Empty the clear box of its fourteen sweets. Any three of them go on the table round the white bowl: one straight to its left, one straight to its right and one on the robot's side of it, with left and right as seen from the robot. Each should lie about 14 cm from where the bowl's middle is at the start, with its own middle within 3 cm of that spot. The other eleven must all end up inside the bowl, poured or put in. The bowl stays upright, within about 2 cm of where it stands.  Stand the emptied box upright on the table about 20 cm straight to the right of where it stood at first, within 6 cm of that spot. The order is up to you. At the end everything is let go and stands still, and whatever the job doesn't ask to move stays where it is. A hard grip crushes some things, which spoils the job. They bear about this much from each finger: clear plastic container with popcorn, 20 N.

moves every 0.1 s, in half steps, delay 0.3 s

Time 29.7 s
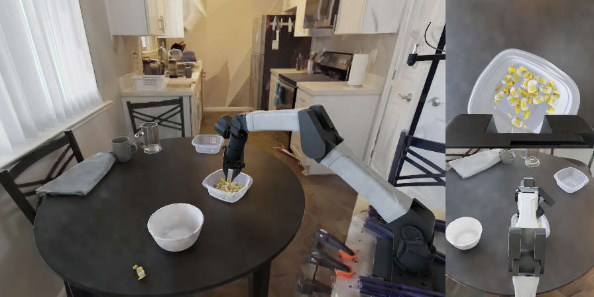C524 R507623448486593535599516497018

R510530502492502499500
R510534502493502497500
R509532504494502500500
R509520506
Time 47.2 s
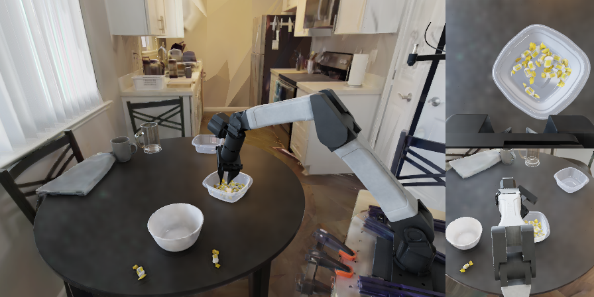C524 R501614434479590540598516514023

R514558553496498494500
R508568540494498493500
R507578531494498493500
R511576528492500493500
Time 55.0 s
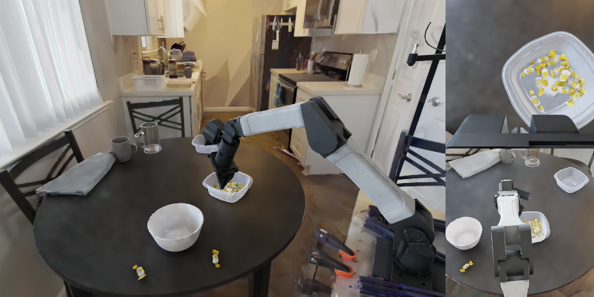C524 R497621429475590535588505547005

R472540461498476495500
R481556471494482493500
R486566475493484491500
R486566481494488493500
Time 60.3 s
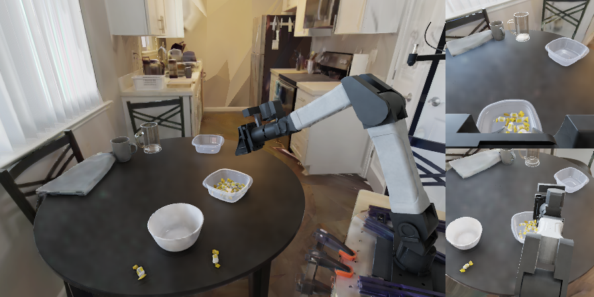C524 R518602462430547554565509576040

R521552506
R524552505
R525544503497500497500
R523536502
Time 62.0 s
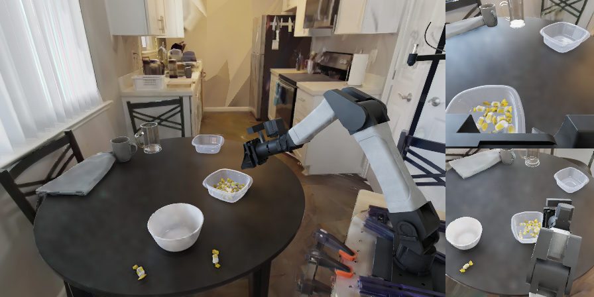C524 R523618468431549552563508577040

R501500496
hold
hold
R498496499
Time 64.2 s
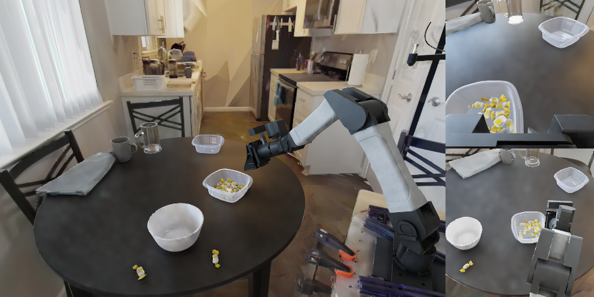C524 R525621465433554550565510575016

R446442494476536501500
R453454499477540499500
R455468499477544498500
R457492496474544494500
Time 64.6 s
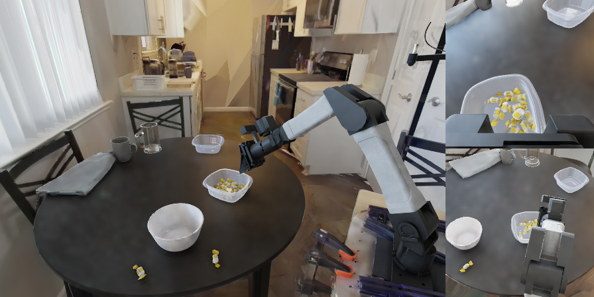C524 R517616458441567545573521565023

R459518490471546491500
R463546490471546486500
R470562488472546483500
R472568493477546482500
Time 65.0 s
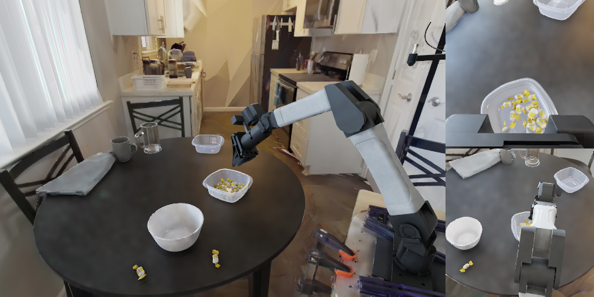C524 R510611455452576545584525548023

R475568497481548482500
R480570501488542482500
R484568502491534486500
R490564503494526489500
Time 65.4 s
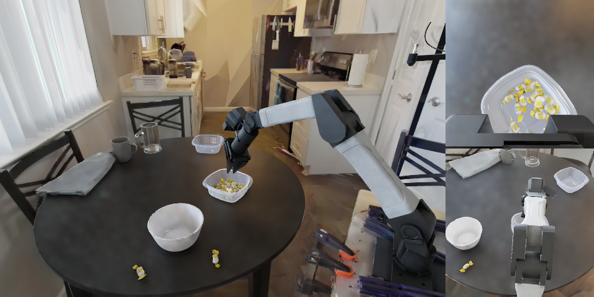C524 R507617451467585540593521530023

R495558502495522490500
R497548503497516492500
R495542502498512493500
R494542500498508495500
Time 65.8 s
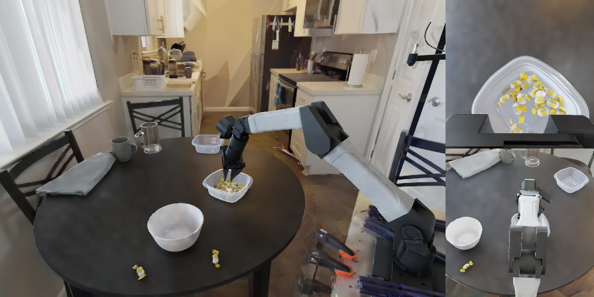C524 R505625450479589539597516517023

R496544499498506495500
R497546497496504494500
R497548497496504494500
R497546497498504495500
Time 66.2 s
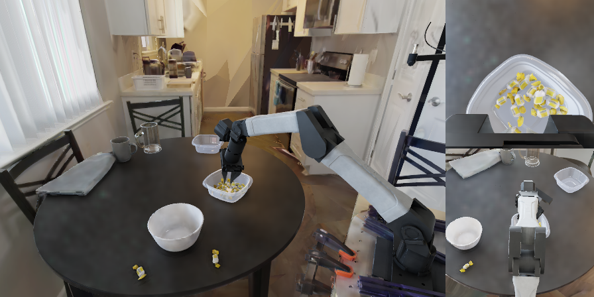C524 R505627450480590540598515515023

R497540497498504495500
R497534497498504495500
R496534499498504495500
R498532499500504496500
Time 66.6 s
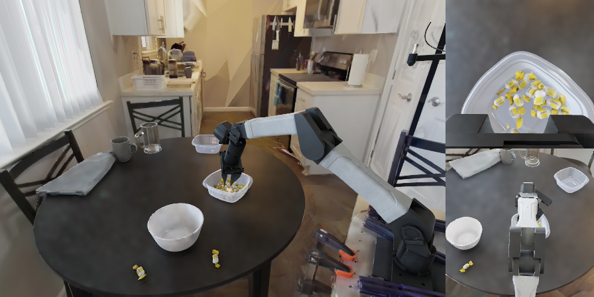C524 R505629450481590539598514515023

R498532499500504496500
R499528497
R498518499
R497506501
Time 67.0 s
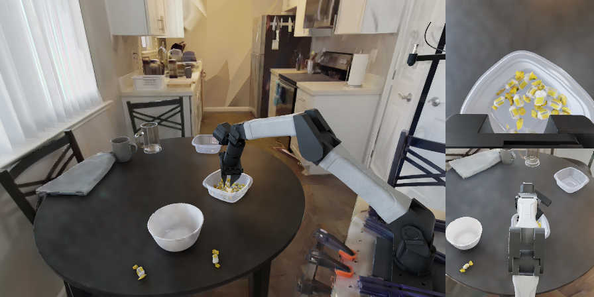C524 R505631450482591539598513514023

R499494504
R499490504
R499492504
R499492504
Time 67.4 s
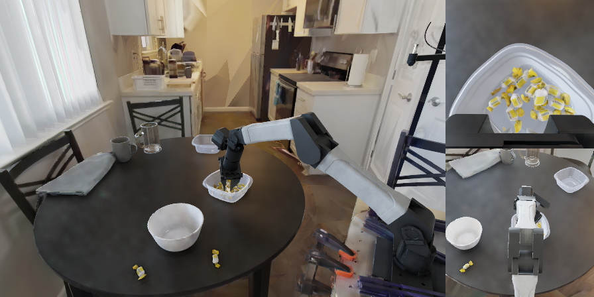C524 R505634449484591538599511513023

R497492501
R500494500
hold
hold
hold
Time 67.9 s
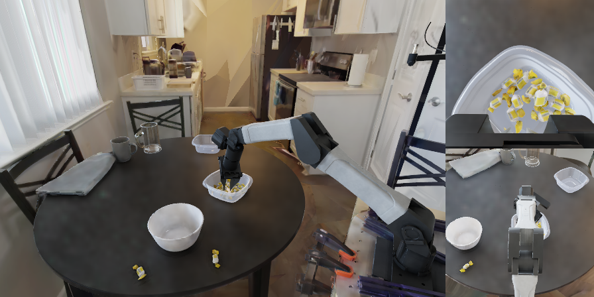C524 R504634450484591539598512513023

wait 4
R500506500
R500514500
R501520496496500499500
R506528491495500496500
R505532493495500496500
R506538491493498495500
R506542491493498495500
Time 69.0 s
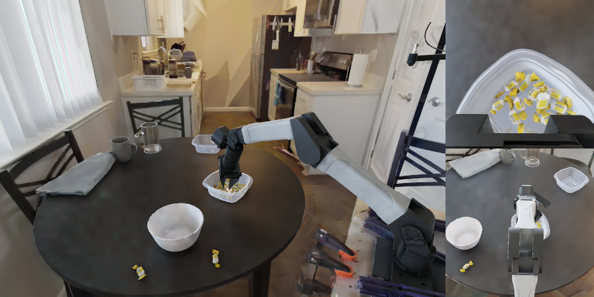C524 R504633451483590540598513513023

R506542491493500495500
R505540493493500495500
R505538493493500495500
R505534493495498496500
R505530493495498496500
R505530493495498496500
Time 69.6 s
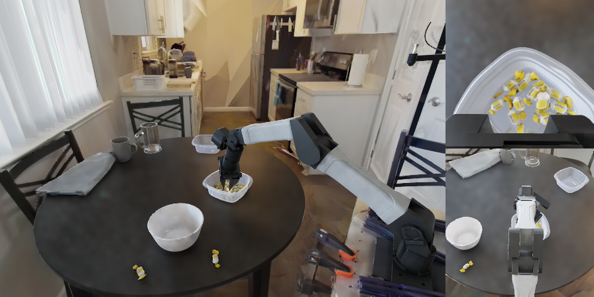C524 R504635450483590539598513513023

R504528495495500496500
R502522494
R501506498
R497496501
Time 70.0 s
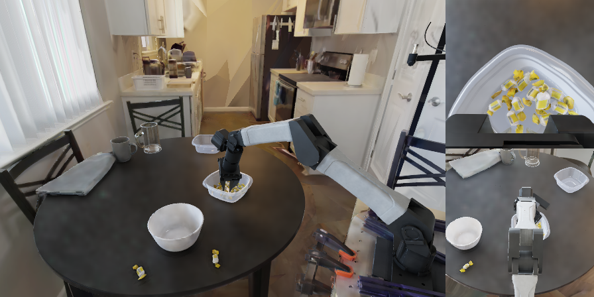C524 R504638450485591538599511513023

R497496501
R498496499
hold
hold
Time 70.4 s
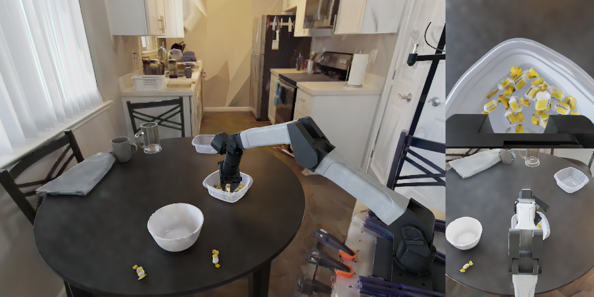C524 R504639450485592537599511513023

hold
R500500500500500500495
R500500500500500500495
R500498500500500500495
R500500500500500500495
R500500500500500500495
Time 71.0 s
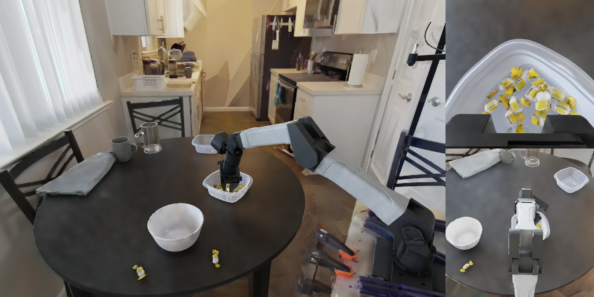C524 R504639450485592537599511513016

R500500500500500500495
R500498500500500500495
R498498499500500500495
hold
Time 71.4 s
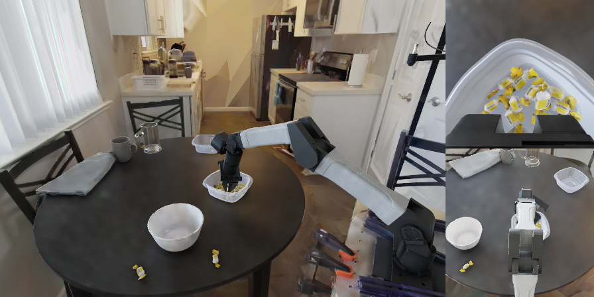C524 R504639450485592537599511513007

hold
hold
R500500500500500500508
R500502500
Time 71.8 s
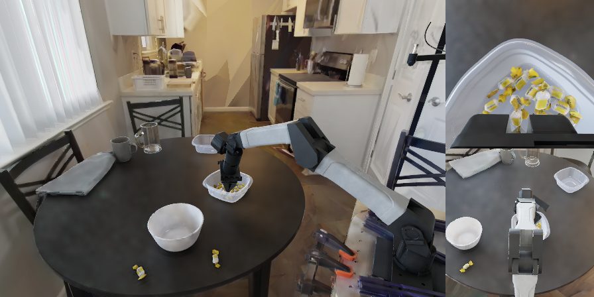C524 R504638450485592537599511513001

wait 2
R497488503501500503500
R495476507505500504500
R494436509508496507500
R494398510511492511500
R487372484512476507500
R484354459513462505500
R477382433509452499500
R476422413505446493500
R487464428502458490500
R494486427499458487500
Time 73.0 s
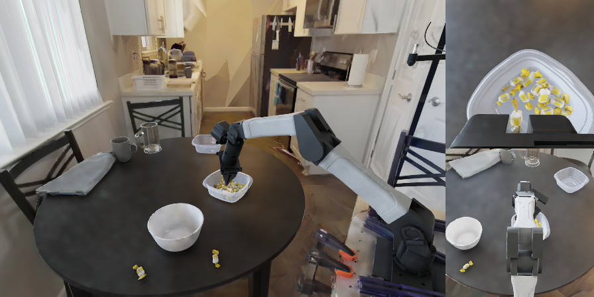C524 R502623446478589539596513525001

R494486427499456487500
R498476450501466492500
R491478447501464492500
R486484438501460492500
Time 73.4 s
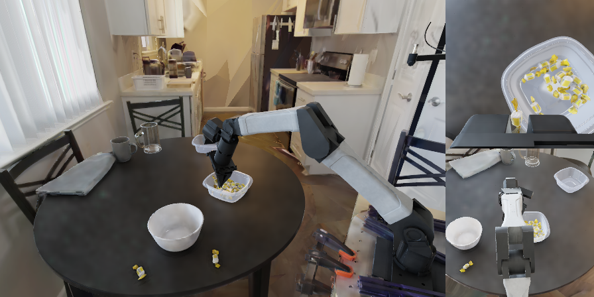C524 R497623432476592531588507547001

R488484450502466494500
R484506453500466494500
R490526460497470490500
R494542467498472488500
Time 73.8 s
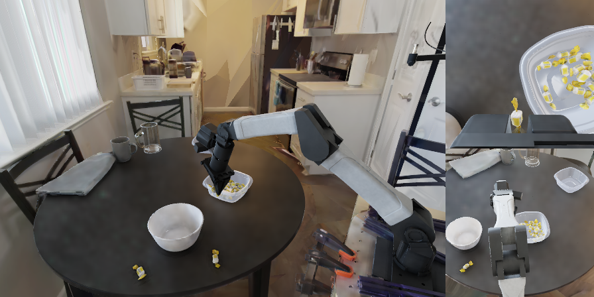C524 R495623424475593527580504560001

R495546474497476490500
R496546483497484490500
R494536493498490495500
R493528502501492498500
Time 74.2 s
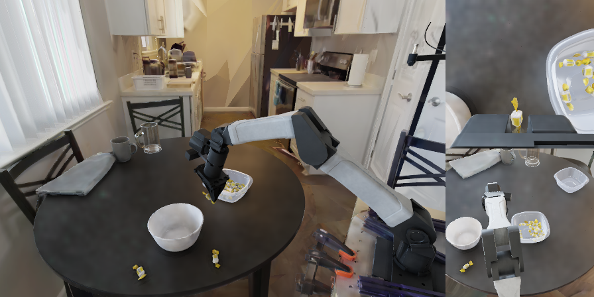C524 R493628418476595522572502570001

R497522501501494498500
R495518502
R493516502
R492516503502494501500
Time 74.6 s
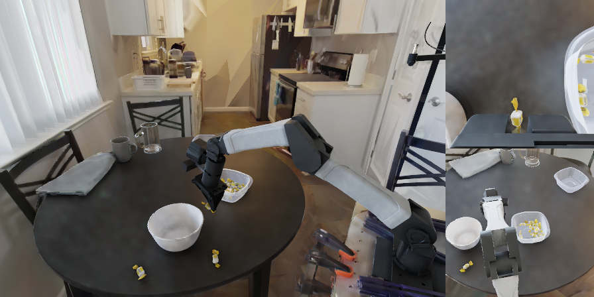C524 R492634417479596519570501572001

R493518502
R495520502501496498500
R495514502
R495506502
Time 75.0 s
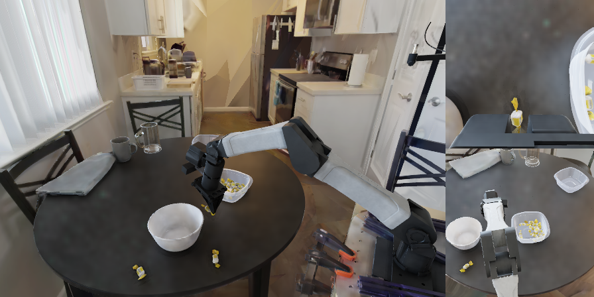C524 R492637417479596519569501572001

hold
hold
hold
hold
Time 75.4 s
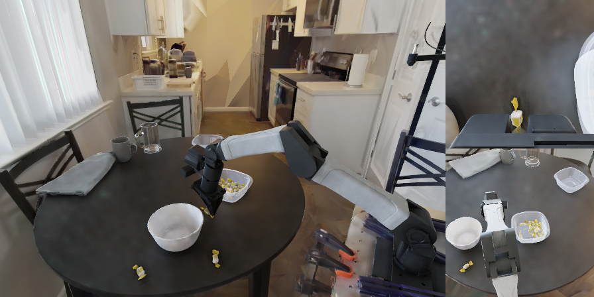C524 R491638417479596519569501572001

hold
R500494500502496501525
R497486503501498503525
R494450504505498510514
R490412505508496518500
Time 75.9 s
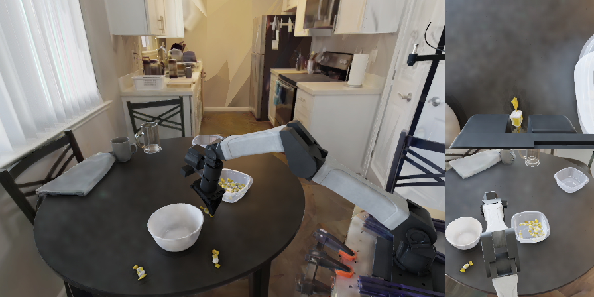C524 R491638417479596519569501573011

R501372496509492525500
R510334491511490532500
R507358494511492528500
R512364492511490532500
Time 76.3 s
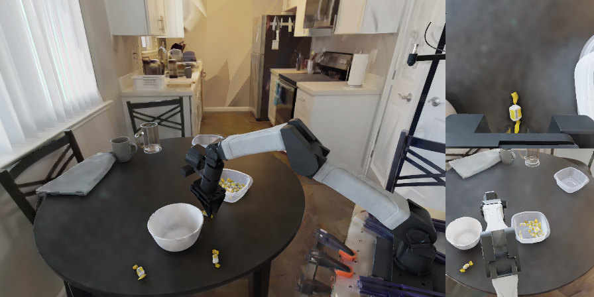C524 R491635417476595520567502574026

R522378487511488532500
R544380498513490533500
R545364522518492542500
R553390555518500537514
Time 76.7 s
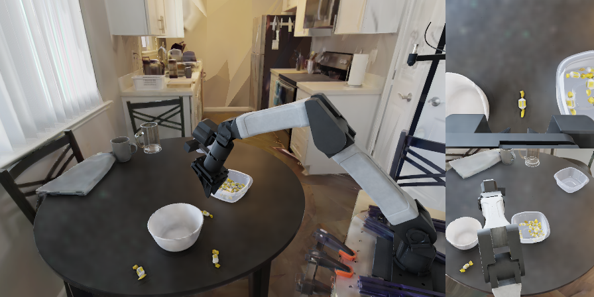C524 R492612414456587524561509579026

R561428574514504529514
R562470576512506520507
R553496547505504510500
R550494543506504511500
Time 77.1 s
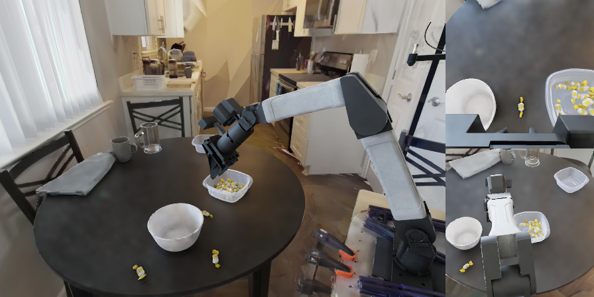C524 R497597424440573533559513580041

R546478553513504516500
R550470563516504519500
R550468554512504513500
R551472555512504513500
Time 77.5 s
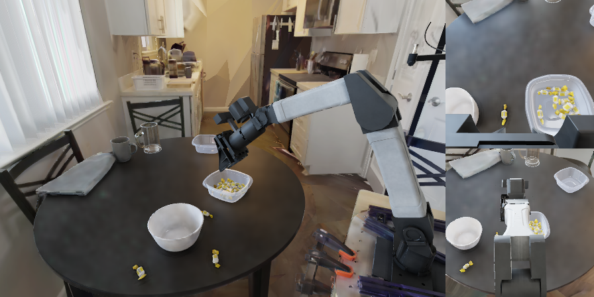C524 R502600432437569536560513579041

R549472556516504515500
R553474562518504516500
R548476547513504511500
R549480550513504510500
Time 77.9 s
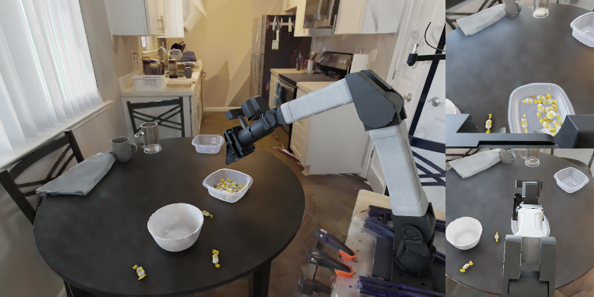C524 R508599443434561543562512578041

R548488553515504510500
R552496559515504510500
R549506545509504506500
R543542532
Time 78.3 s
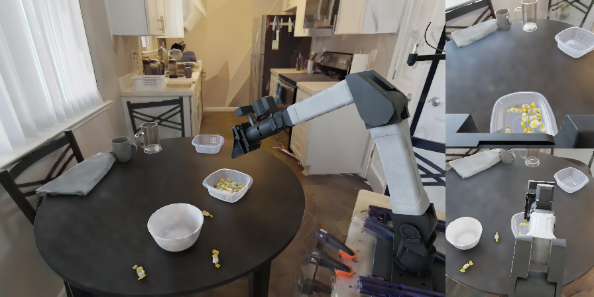C524 R513596454431552550563510577041

R535574525
R534598522495498496500
R535588514494498493500
R533576509493500495500
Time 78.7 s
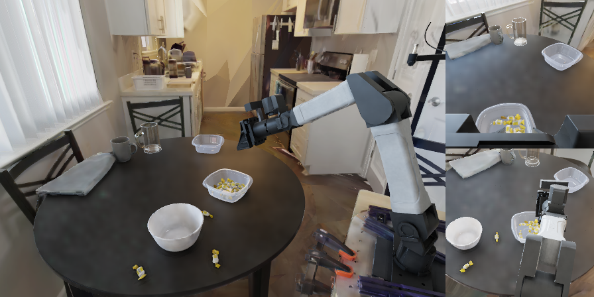C524 R518596463430545555565507576041

R526556506
R522552504
R523554501495500496500
R526552500493500495500
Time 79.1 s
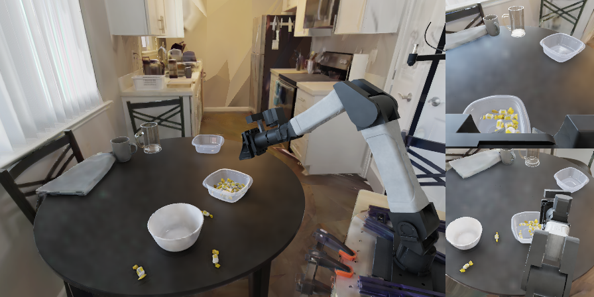C524 R520607467430547554564507576041

R524544499495500496500
R523536501
R522532500
R522532500
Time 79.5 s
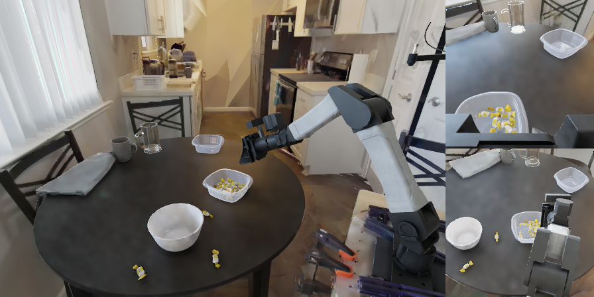C524 R521613467430548553564507577041

R522536498
R522532498494502498500
R521526495494502498500
R521520495
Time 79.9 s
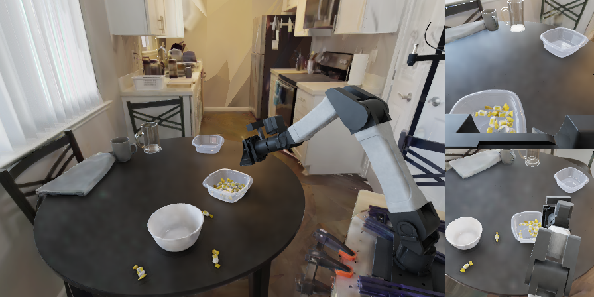C524 R522616468430548553563507577041

R519516495
R519516497
R519516497
R517514496
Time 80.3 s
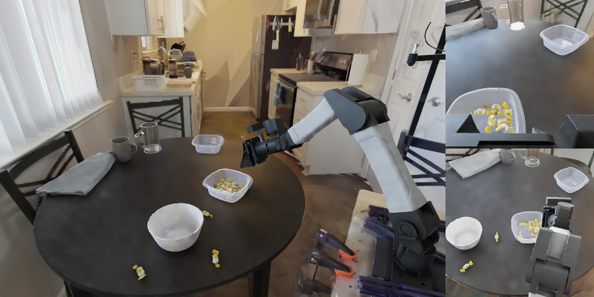C524 R522617468430548553563507577041

R510510495
R503502497
hold
hold
hold
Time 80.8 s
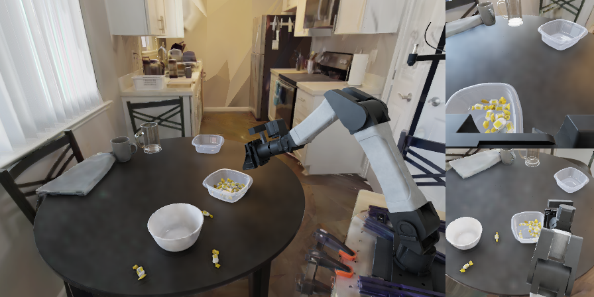C524 R524619468431550552564508576041

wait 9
R490512505
R481528510499498497500
R475544514
R474552518495498496500
R472542517
R470526516
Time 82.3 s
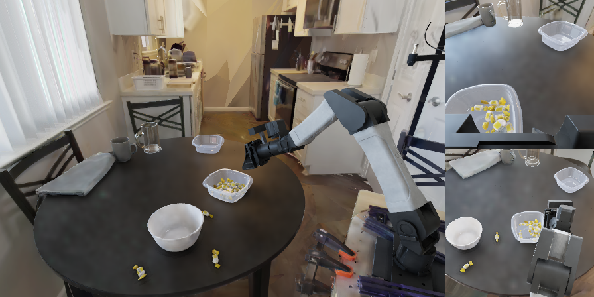C524 R524623469431551552564509576041

R470514516
R476510512
R478510513502498501500
R478512513
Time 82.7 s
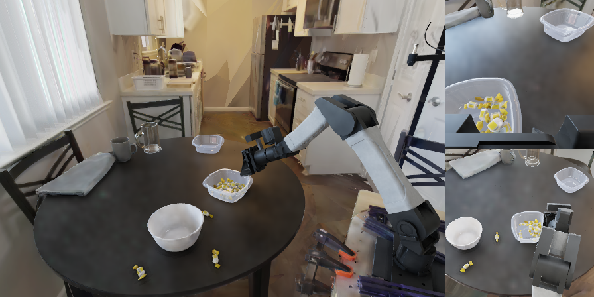C524 R522628470431552551564509577041

R477512515
R475514514
R476512512
R479506511
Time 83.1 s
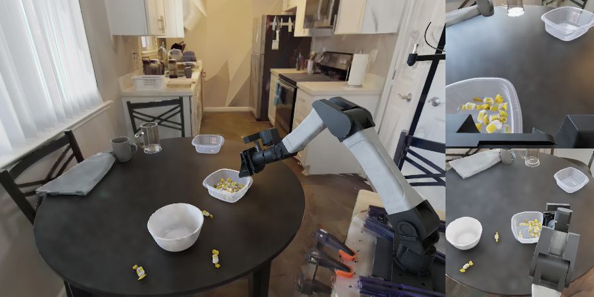C524 R521630471431553550563509577041

R481502510
R483498510
R483496510
R483498510
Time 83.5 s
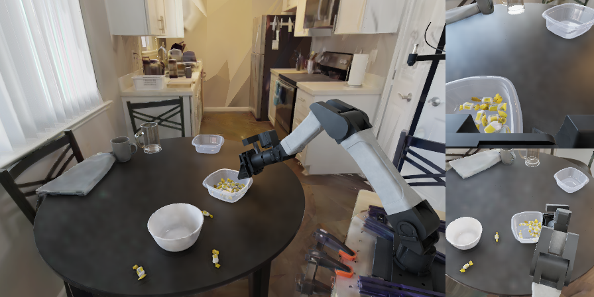C524 R520632471431553550563510577041

R483498510
R487500506
R493502502
R499504502
R501502503
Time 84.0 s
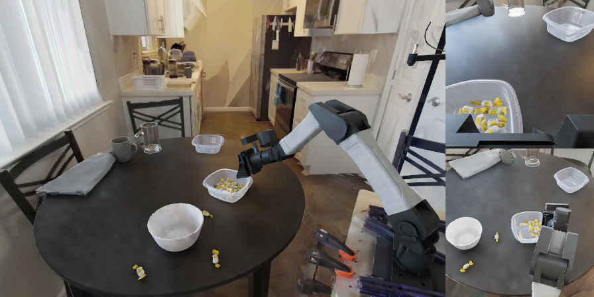C524 R518631472430552550562509578041

hold
hold
hold
hold
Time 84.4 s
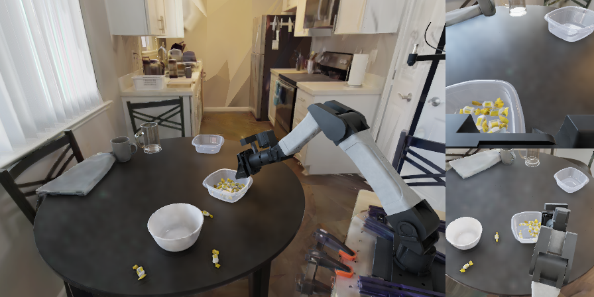C524 R518632472430552550562509578039

hold
R500500500498500499495
R500500500498498499495
R500500500498500499491
R503504499498500499491
R503506497499500497491
R503504497498500499491
R503504499498500499491
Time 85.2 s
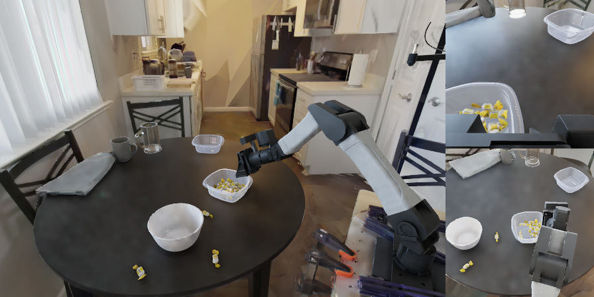C524 R517631473430551550562509578022

R503504499498500499493
R503504499500500500495
R503504499500500500495
R503504499500500500506
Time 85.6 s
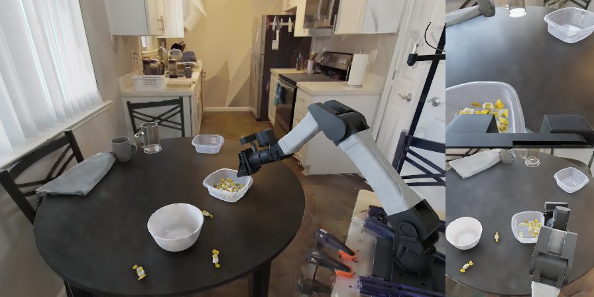C524 R517631472431552550562509578016

R503504499
R503504499
R501504498
R501504498
R501504498
R501504498
R501504496
R501504496
R501504496
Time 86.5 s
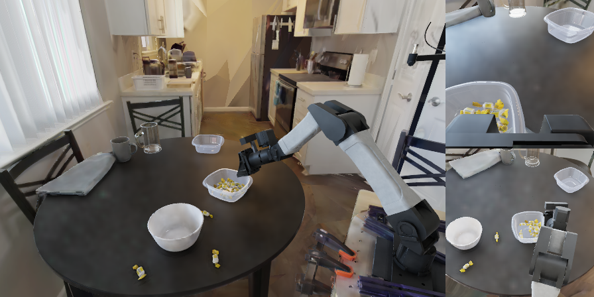C524 R517631473430552550562509578016

R501504496
R501504496
R503504497
R503504497
R501502496
R501502496
R501502496
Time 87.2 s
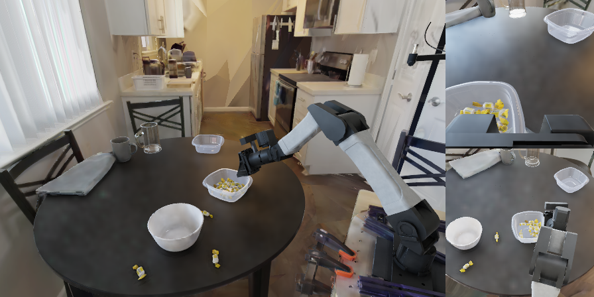C524 R517631472430552550562509578016

R501502496
R501502496
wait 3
R501488496
R500474494
R492440477504494491500
R482406463510488485500
R462376450523482481500
R444352446533476483500
R449362476535482494500
R449358476536482495500
